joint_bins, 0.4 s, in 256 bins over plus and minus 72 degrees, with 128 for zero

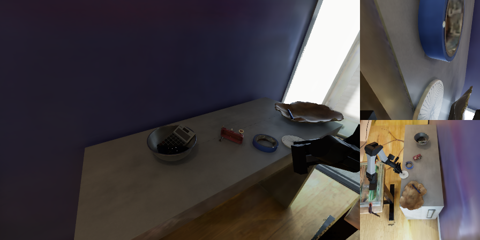R joints 52 118 33 20 56 -31, 278 106 13, 80 -32 -51, 48 -17 86, 39. Camera 129 759 431, 75 -41 -51, -50 -87 -3

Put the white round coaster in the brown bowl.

127 117 130 113 128 127 81
